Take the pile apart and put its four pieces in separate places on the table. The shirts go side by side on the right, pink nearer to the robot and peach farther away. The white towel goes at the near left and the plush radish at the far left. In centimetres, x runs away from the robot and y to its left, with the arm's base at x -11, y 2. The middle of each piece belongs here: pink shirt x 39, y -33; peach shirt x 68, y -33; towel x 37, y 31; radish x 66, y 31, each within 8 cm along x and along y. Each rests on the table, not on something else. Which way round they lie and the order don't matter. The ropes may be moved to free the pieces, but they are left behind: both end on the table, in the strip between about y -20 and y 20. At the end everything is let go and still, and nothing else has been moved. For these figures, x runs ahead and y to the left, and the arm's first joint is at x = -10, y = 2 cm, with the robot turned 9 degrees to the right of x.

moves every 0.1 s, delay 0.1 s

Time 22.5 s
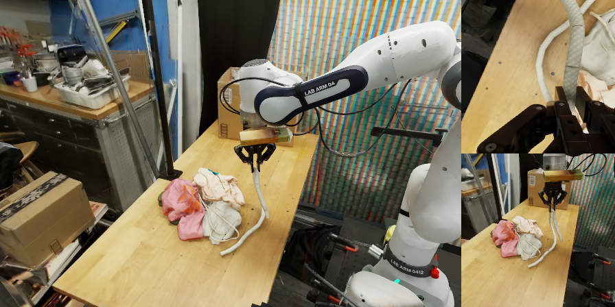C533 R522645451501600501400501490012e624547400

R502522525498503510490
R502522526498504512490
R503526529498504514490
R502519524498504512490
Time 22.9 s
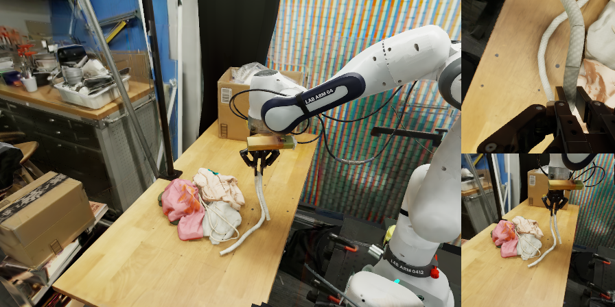C533 R525654458494600501401494492012e625547401

R504520526498504512490
R503521527498505513490
R504525531499505514490
R502520527499504511490
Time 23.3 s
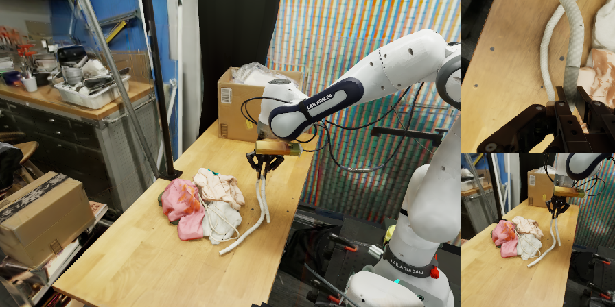C533 R529662464484599500401484495012e625547402

R504523529499504512490
R503525531499504514490
R506530535500505516490
R504524530500504511490
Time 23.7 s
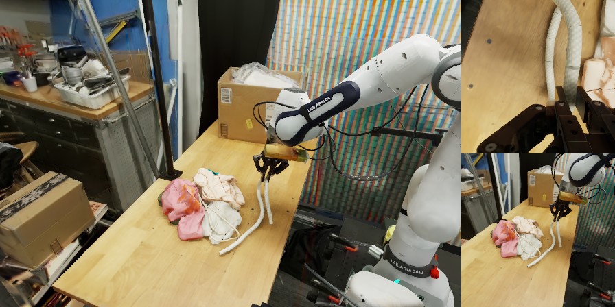C533 R533670470473596499404473497012e625547404

R507526530501504512490
R506526530501504515490
R508528532501504517490
R507524529502503512490
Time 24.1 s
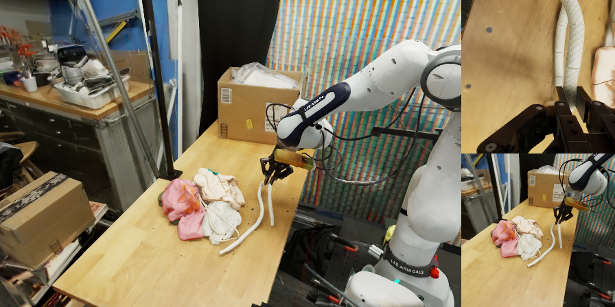C533 R537678475460591498409460500012e622548407

R506522528502503510490
R502518525502503509490
R500516524502503509490
R500513525503503507490
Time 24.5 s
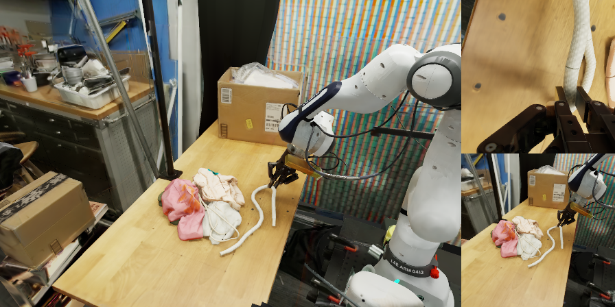C533 R541684478451587498413451501012e618549410

R498511525502503506490
R497508524502502506490
R496506524502502506490
R495505524501502506490
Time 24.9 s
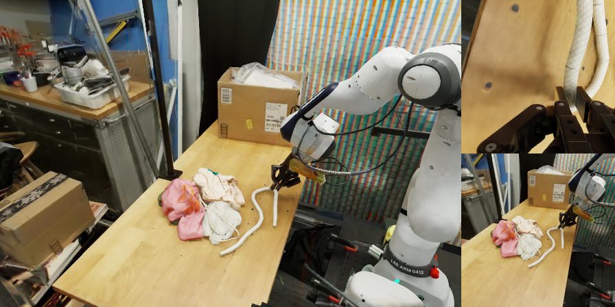C533 R544688479448585500415448501012e616550412

R494504523501503505490
R494503522500503505490
R494503522500502505490
R493502521500502504490
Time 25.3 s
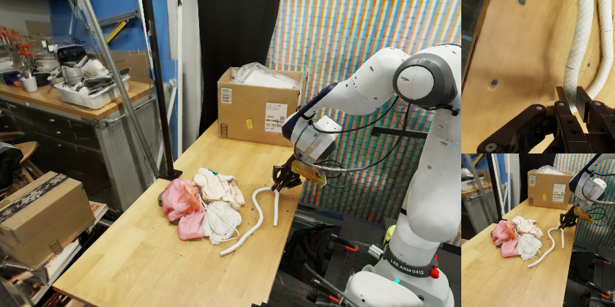C533 R544689480445584500416445501012e615550413

R493502520501502503490
R493502520501503503490
R493502519501503502490
R493502519501503502490
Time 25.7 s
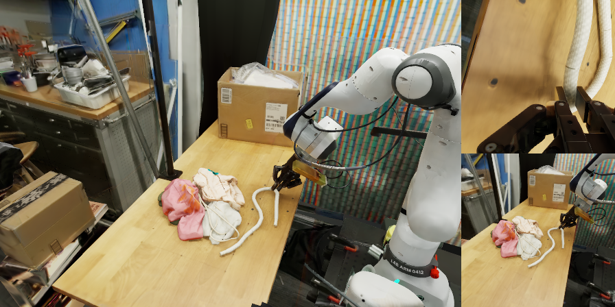C533 R544689480444583500417444501012e614550414

R493502519501502502490
R494502517
R496502513
R498501508
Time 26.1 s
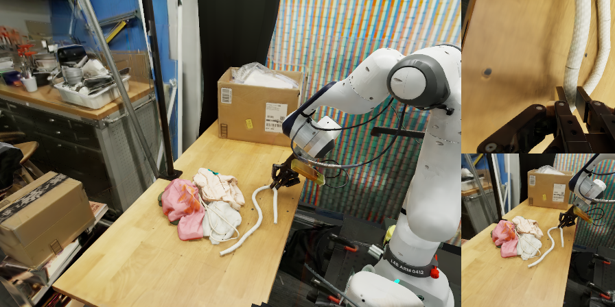C533 R543689484442582501418442502012e613551415

R500501503
hold
R502501498
R502501498
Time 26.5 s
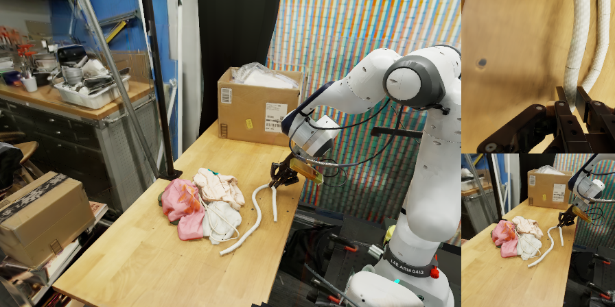C533 R542690486442581501419442502012e612552416

R502501498
R502501498500500499526
R502500498500500499526
R502500498500500499526
R501499498500500500517
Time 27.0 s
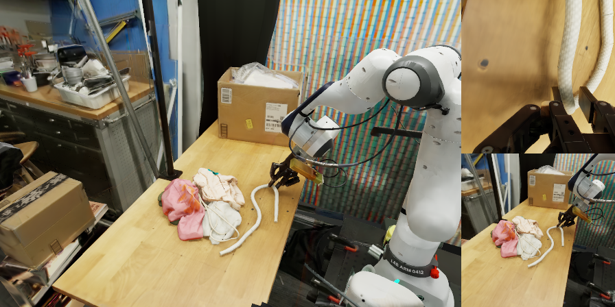C533 R543691486443582501418443502030e611552416

R499496499500500500508
R499495499
R499495499
R499495499
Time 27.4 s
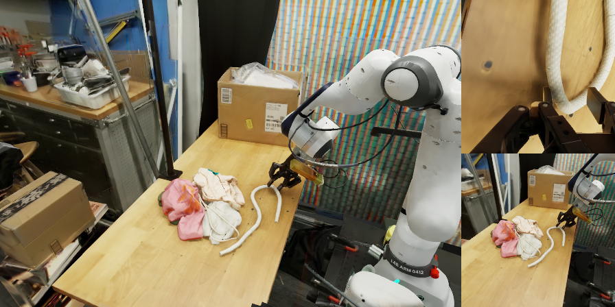C533 R543691486443582501418443502038e611552416

R499495499
R499495499
R499496499
R500498498
R501500498
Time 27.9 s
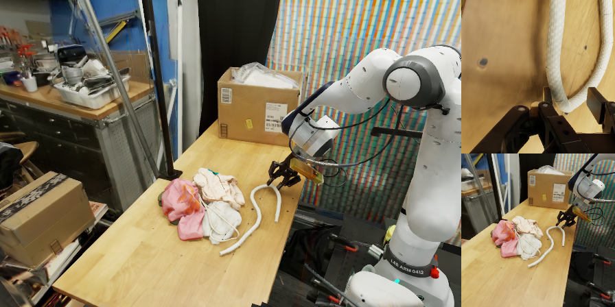C533 R542689486442582501418442502038e612551416

R501501497
R502502497
R501502497
R501501498
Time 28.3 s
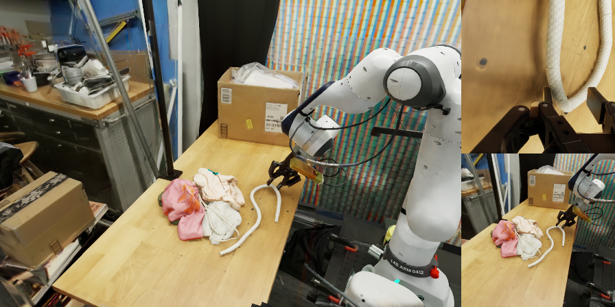C533 R543690486442582501418442502038e612551416

hold
hold
R498477499501500500505
R497454498501500500505
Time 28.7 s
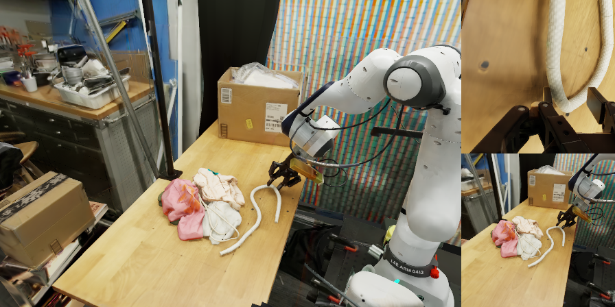C533 R543689485443582501418443502039e614551414

R482454495501501501509
R468462491500501502505
R461479487
R467495490
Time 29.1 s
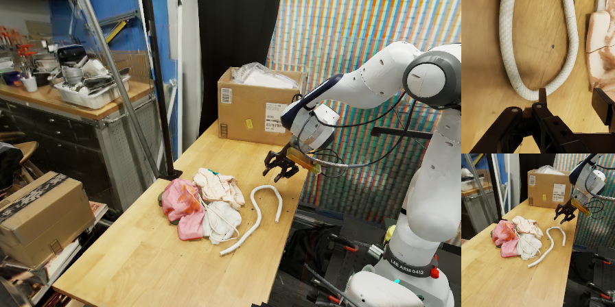C533 R536676484442581501419442502048e619549410

R469503495
R472506500
R473508504
R475509505
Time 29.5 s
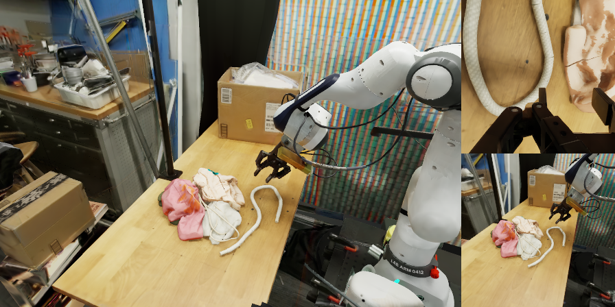C533 R528675480442581501419442502048e617549409

R477509505
R480509506
R482508506
R483508506
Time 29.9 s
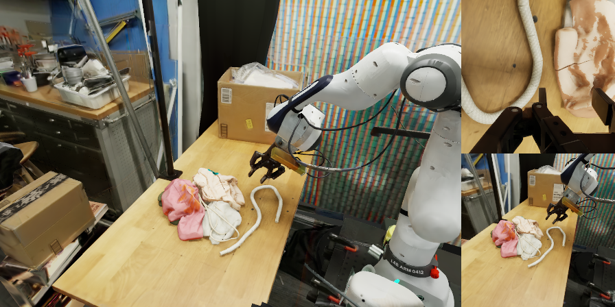C533 R523675480442582501418442502048e614550410

R484508506
R484508505
R486508505
R488508506
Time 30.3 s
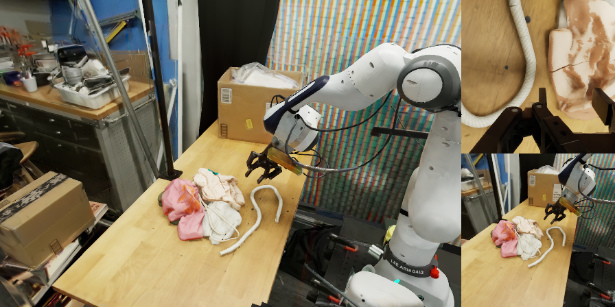C533 R520675479443582501418443502048e613550411

R491507506
R493507506
R493507506
R493507506
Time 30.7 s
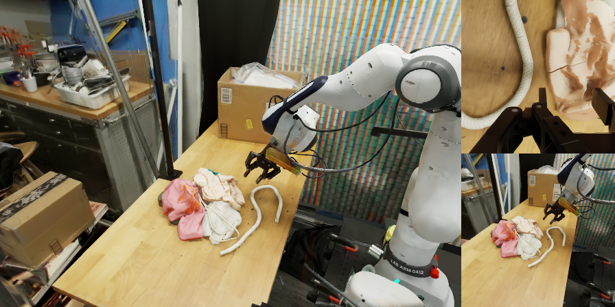C533 R520675479443582501418443502048e612550411

R494507506
R495506504
R497503503
hold
